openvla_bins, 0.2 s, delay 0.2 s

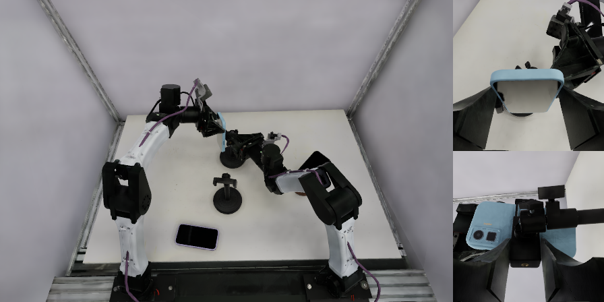R 21 -48 918, -56 -67 48, -7 62 78, 35. L -28 -106 887, 93 -7 36, 31 68 -67, 76. Camera 904, -2 -57 -82

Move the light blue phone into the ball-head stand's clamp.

124 131 126 130 135 138 0 127 127 129 128 127 128 99
